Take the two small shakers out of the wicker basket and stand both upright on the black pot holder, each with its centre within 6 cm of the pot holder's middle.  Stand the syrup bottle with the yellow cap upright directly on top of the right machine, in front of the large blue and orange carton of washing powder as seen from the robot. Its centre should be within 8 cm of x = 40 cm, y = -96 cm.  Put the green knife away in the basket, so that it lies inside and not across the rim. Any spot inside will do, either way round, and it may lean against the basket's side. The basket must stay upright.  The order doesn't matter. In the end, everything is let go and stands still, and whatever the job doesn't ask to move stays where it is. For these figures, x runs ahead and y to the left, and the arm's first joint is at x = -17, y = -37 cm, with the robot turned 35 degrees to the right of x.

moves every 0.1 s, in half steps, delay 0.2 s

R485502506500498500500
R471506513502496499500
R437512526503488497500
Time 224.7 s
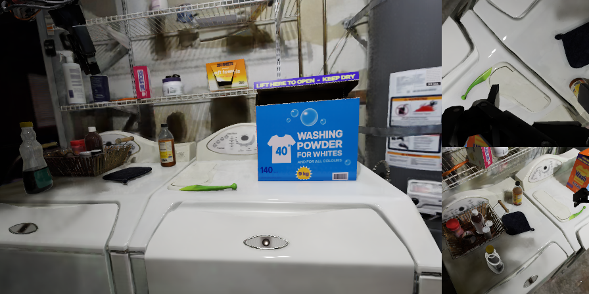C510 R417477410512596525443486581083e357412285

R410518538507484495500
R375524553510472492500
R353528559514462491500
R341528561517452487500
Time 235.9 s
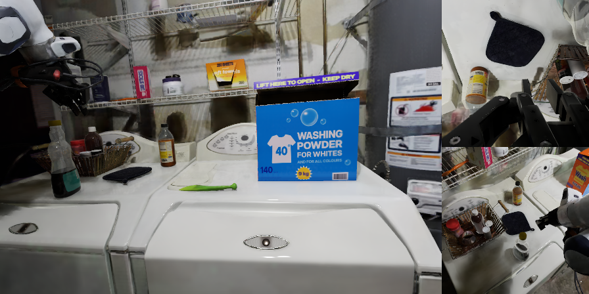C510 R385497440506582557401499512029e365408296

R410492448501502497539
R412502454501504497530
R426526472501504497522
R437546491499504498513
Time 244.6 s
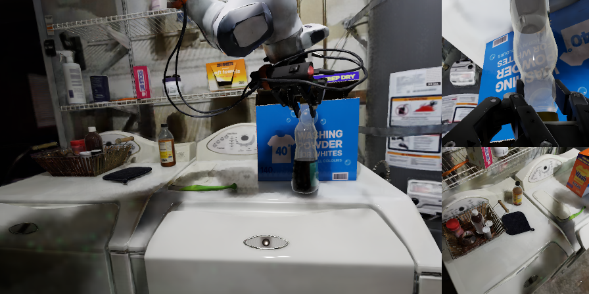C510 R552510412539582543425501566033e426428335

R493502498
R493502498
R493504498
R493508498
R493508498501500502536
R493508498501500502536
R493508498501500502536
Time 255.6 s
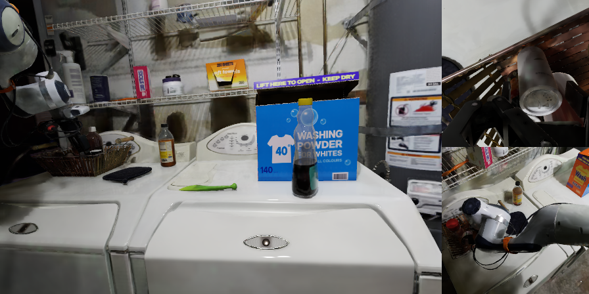C510 R351544500517596520425499566060e372450375

hold
R499500498497500499460
R499500498497500499460
R501500497497500499460
R501500497497500499460
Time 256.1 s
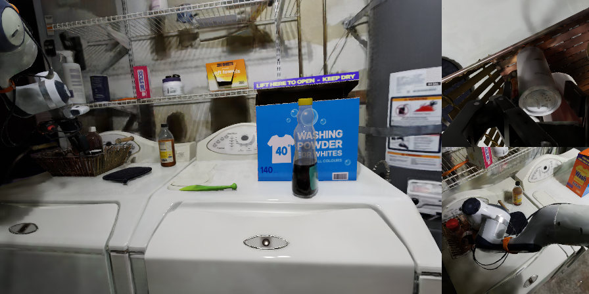C510 R351544500517596520425499566048e372450375

R502500495497500499460
R502500495497500499460
R502500495497500499460
R503500497
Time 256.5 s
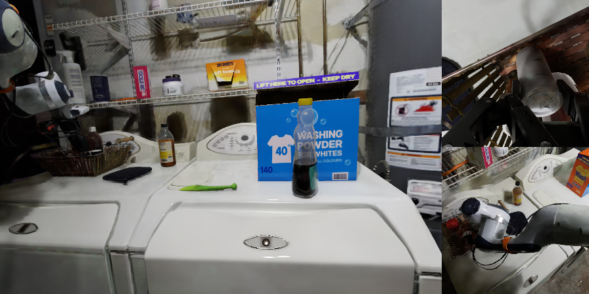C510 R351544500517596520425499566041e372450375

hold
hold
hold
R497482499
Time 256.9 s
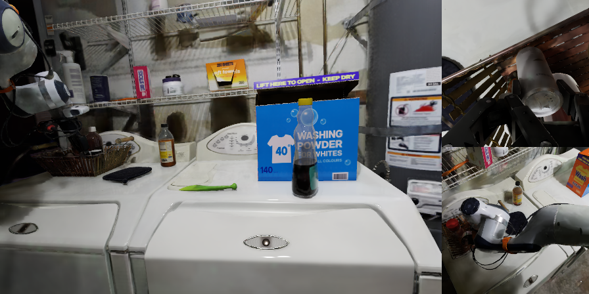C510 R351544499517597519425500566040e372450375

R493466498
R488436496
R481410494
R475382490
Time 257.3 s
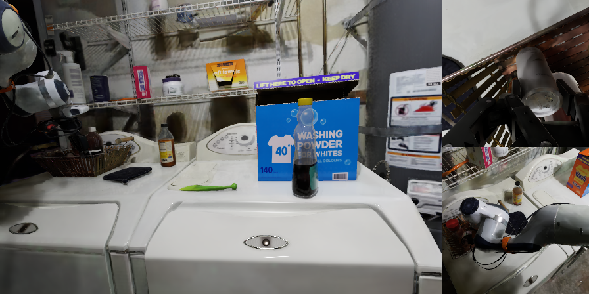C510 R351542500518597519425501567040e371450374

R471364485
R483356478500490504490
R496354472500482504490
R537376461498470507490
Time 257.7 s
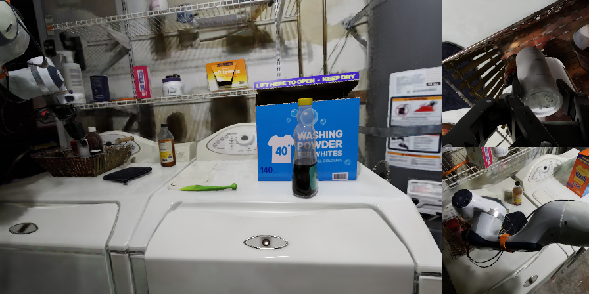C510 R349526500520596520425502566040e371445372

R572396452496462508490
R621426440496448506490
R652448433496438506490
R665460439500428506490
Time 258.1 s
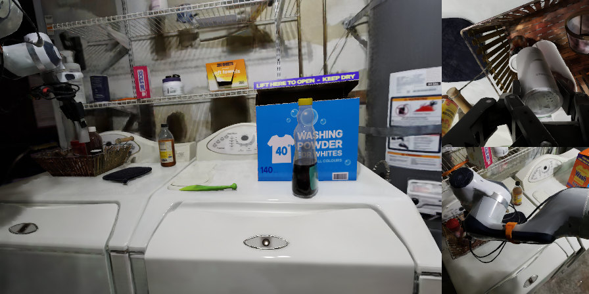C510 R357509497517596522415503553040e376436365

R667466444503424507490
R648474456505428507490
R627482468504432505490
R597516479506436504490
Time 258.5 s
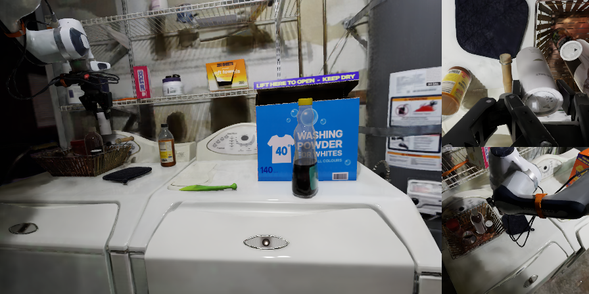C510 R386504492507597523402502521040e388428358

R572548488507440506490
R545598494507440506490
R530636500507440506490
R510650505507448506490
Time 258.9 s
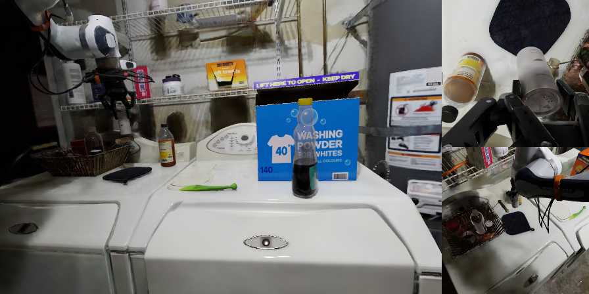C510 R402509488500598522401502490040e397428356

R496648508509456507490
R488620509509470507490
R486594509511478507490
R488558509510488505490
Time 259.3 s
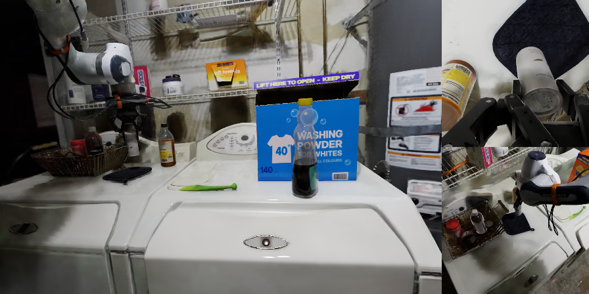C510 R405533488493598520406500467040e402434360

R490534508510492503490
R492510507510496503490
R494496507509498501490
R496490506509498501490
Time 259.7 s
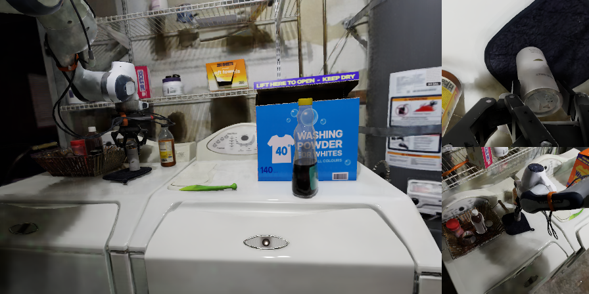C510 R404543488490598520408498462040e405439363

R496490506509500501490
R496490506509500501490
R496490506509500501490
R497492503509500501490
R497494499
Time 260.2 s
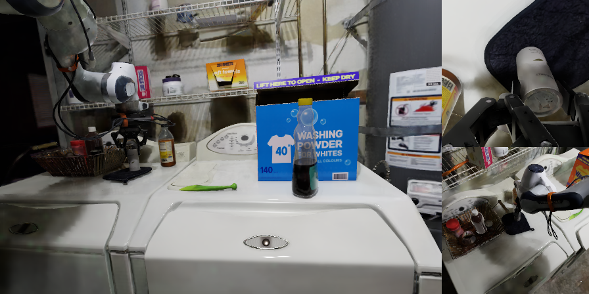C510 R404542489490597522408499462040e405439363

R500494496
R502494493
R502492493
R500494496
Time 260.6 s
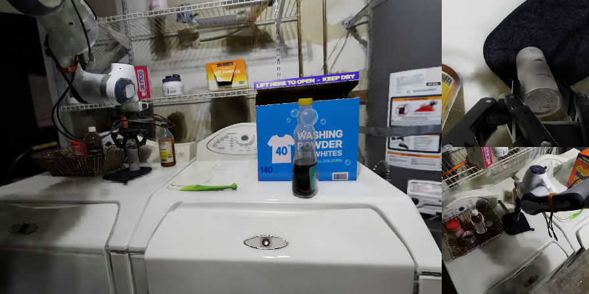C510 R404543489489596524408499462040e406439363

R501496497
hold
hold
hold
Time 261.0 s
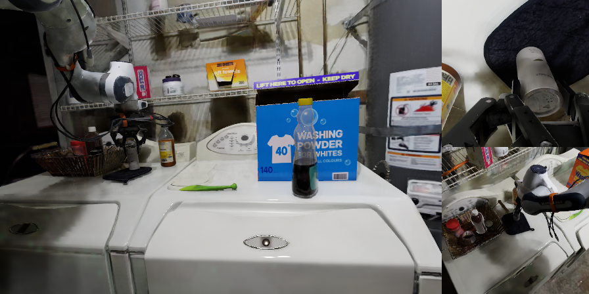C510 R404541489490596524408500461040e405438362

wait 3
R501506502
R501508502
R501508502498500501520
R501508502500500500520
R501506504500500500520
R501506504500500500513
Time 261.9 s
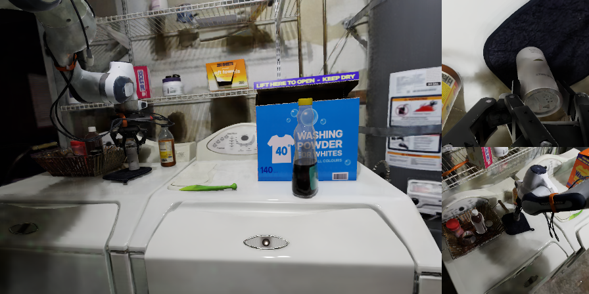C510 R404542488490596524408500461047e405437362

R501506504500500500505
R501506504
R501506504
R500506504
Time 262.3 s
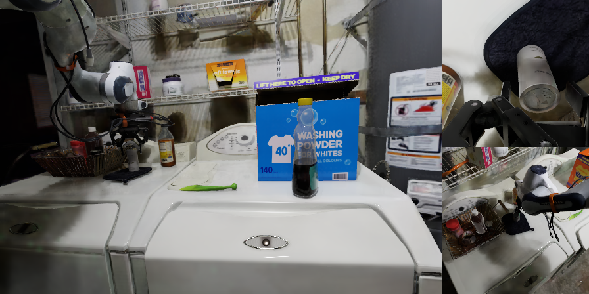C510 R404542488490597524408500461060e405438362

R500506504
R500504504
R500502504
R500500504
R501478502
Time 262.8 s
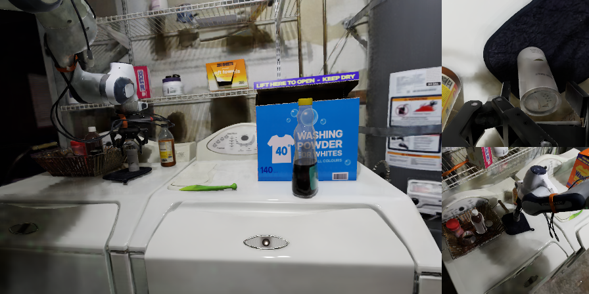C510 R404543488490597524408500461060e405438362

R500460500
R498426494
R493398486
R468384482496498501500
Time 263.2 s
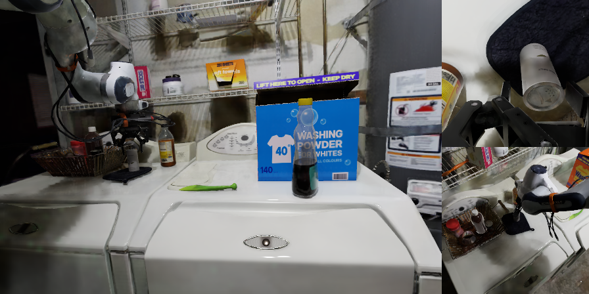C510 R405540490490596526408501462060e405437361

R444382482497496503500
R400404495498496507500
R365428505499498509500
R340460517499498509500
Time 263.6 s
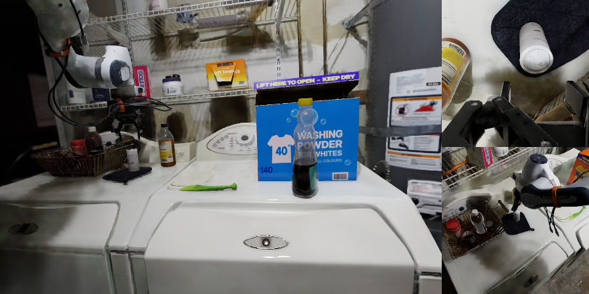C510 R400524492491595529409504459060e402433359

R330482525499498509500
R345498526499498509500
R367510533500500506500
R404528534
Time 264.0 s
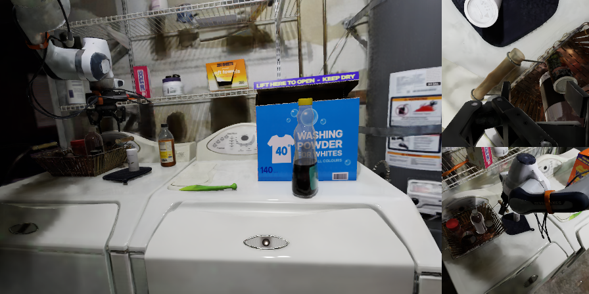C510 R376519496487594530410501456060e396432361

R432540534501502504500
R461542527
R481540522
R495524515
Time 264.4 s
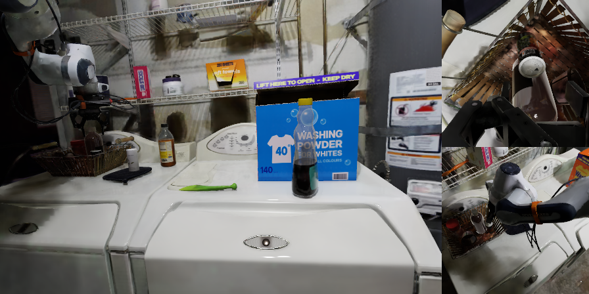C510 R362523499485594530411500455060e392436365

R498510511
R498498507
R498494505
R497494503
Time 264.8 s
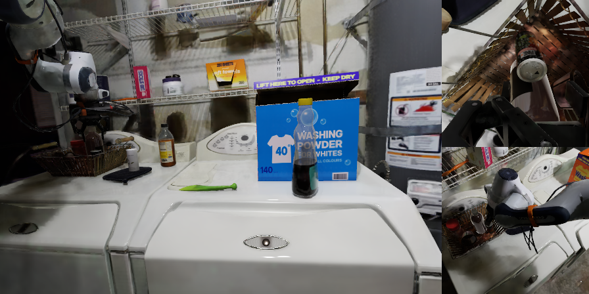C510 R362527501484594531411500455060e391439367

R496496501
R496498500
hold
hold
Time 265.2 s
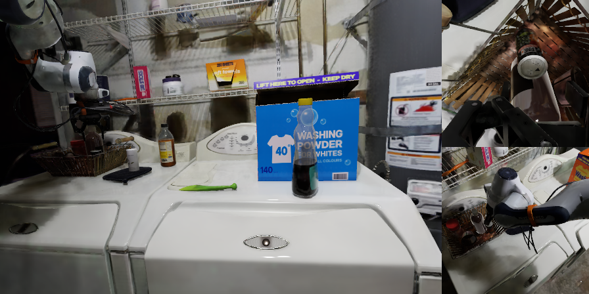C510 R361526501484594531410500456060e391439367

hold
hold
hold
hold
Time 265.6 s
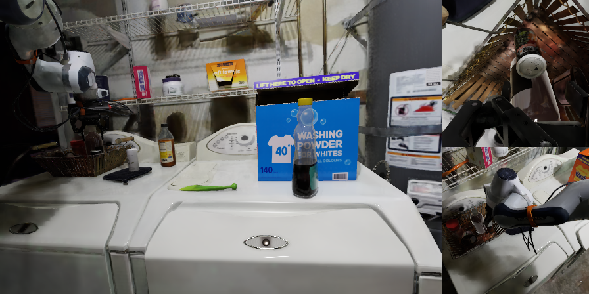C510 R361526501485594531410500457060e391439367

hold
R502516499497498499500
R500530500497496499500
R500552504498492501500
R496570508500488500500
R496572512500488500500
R494566517503490501500
R492552520504494500500
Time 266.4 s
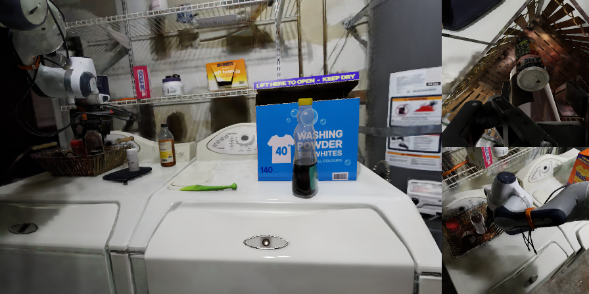C510 R361534500485595528411499454060e391442369

R493540522507496502500
R494530519507496502500
R496522517504496500500
R497514514504496500500
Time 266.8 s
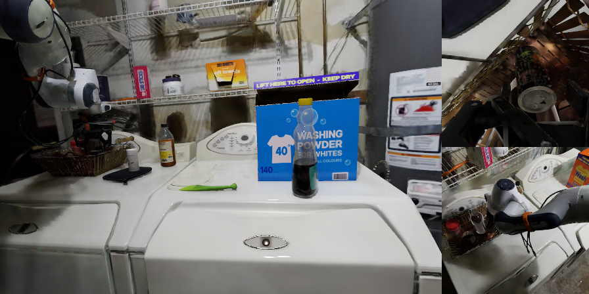C510 R361542501484595528412499453060e392446372

R497506514504496500500
R496502512504496500500
R498500511504496500500
R499500509
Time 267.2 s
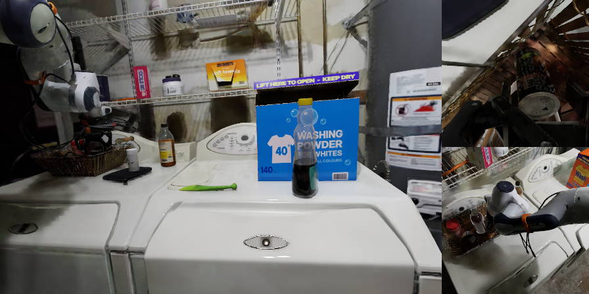C510 R360544502484595528412499453060e391447373

R499500509
R498502507
R498502505
hold
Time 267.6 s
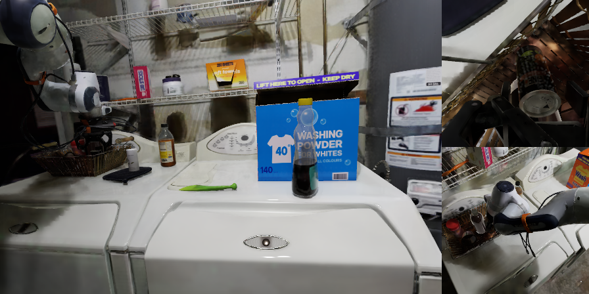C510 R360544503484594529412500452060e391448373

hold
hold
hold
hold
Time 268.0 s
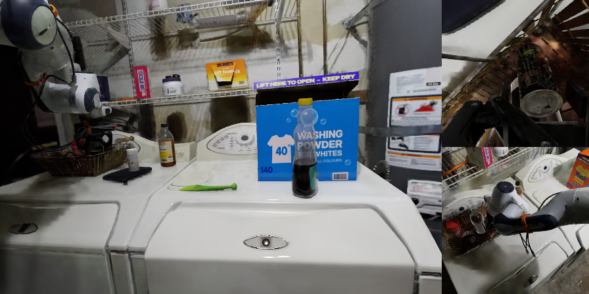C510 R360544503484594530412500452060e391448373

R500498500500500500460
R500500500500500500460
R499500498500500500460
R499500498500500500460
R499500498500500500460
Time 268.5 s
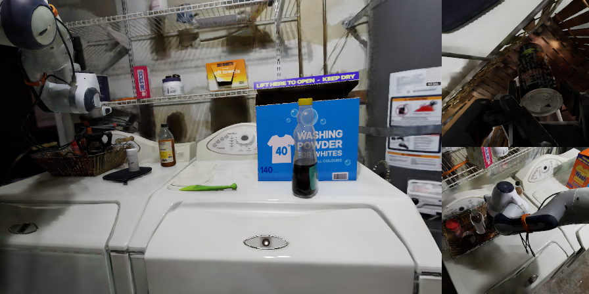C510 R360544503484594530412500452041e391448373

R499500498500500500460
R499500498500500500460
hold
hold
